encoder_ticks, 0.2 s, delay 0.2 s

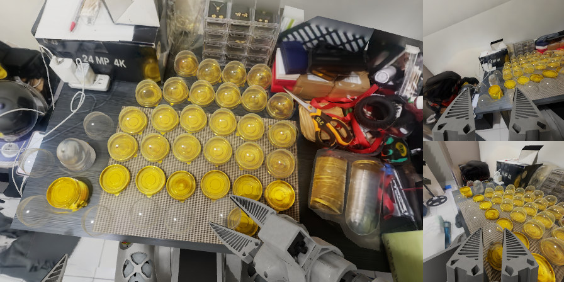R joints -93 -60 -7 -143 56 -55 4, 432 -57 65, 48 59 -65, 78 -63 0, 57. L joints 164 31 -18 -167 -16 25 23, 354 273 156, 92 3 -39, -9 -95 -30, 119. Camera 365 -18 611, 38 -2 -93, 0 -100 2
989,1363,1972,426,2688,1426,2093,57,3914,2402,1843,150,1864,2334,2308,119

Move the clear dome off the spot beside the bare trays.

847,1319,2087,445,2657,1495,2159,57,3914,2402,1843,150,1864,2334,2308,119
